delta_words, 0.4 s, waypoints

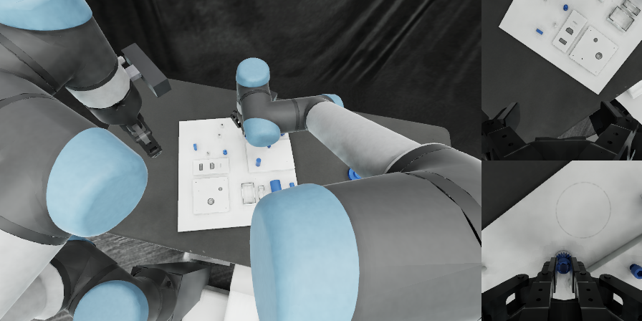R 27 720 389, 0 100 0, 87 0 -50, 14. L -198 435 228, -2 100 1, 65 2 -76, 85. Camera 758, 0 93 37, 100 0 0

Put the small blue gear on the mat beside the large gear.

R right 4 up 39 near 2 tipaway 0 close 14 L right 0
